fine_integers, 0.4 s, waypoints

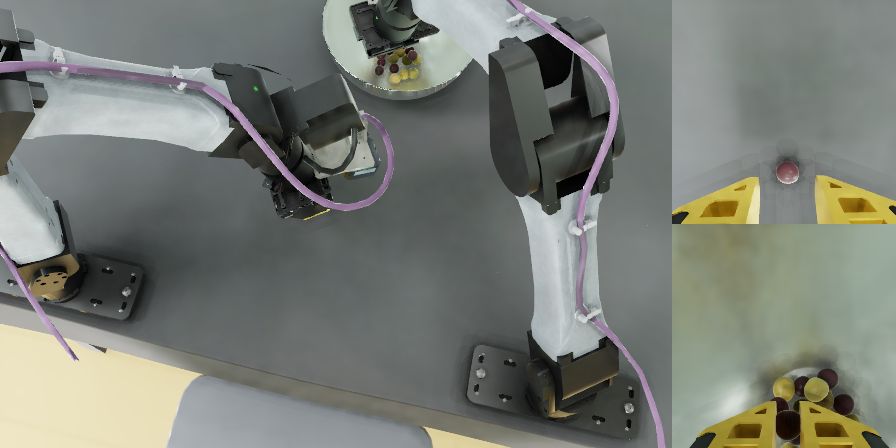R 418 -16 47, 31 15 -94, 52 -85 4, 7. L 176 28 40, 13 -22 -97, -86 -50 0, 24. Camera -157 -78 858, 34 7 -94, 23 -97 0
41809,-1649,4694,-29193,-8321,-5320,732,17558,2777,3952,25957,-14894,3369,2365

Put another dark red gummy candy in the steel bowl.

41543,-1489,4994,-28946,-8672,-4809,242,17952,2240,3668,26125,-14548,3578,2428
